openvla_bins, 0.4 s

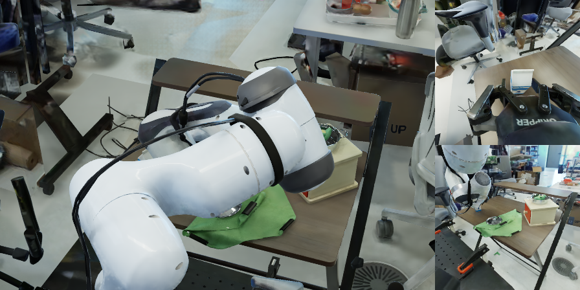R -175 55 1758, -58 21 78, 65 -45 61, 70. Camera 1129, 0 -81 -59

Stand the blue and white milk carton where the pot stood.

128 128 128 128 128 127 200
